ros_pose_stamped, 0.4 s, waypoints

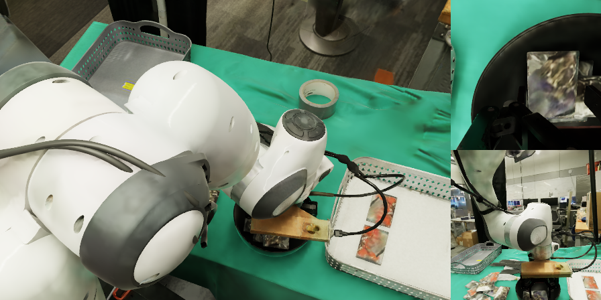R 420 -67 39, -4 0 -100, -47 88 2, 62. Camera 10 -227 961, 45 32 -83, 58 -82 0
pose: {position: {x: 0.4195, y: -0.0673, z: 0.0385}, orientation: {x: 0.243, y: -0.970, z: -0.006, w: 0.019}}
gripper: {position: 0.0622}

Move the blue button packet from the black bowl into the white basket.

pose: {position: {x: 0.4227, y: -0.0697, z: 0.0315}, orientation: {x: 0.250, y: -0.968, z: -0.005, w: 0.012}}
gripper: {position: 0.0618}
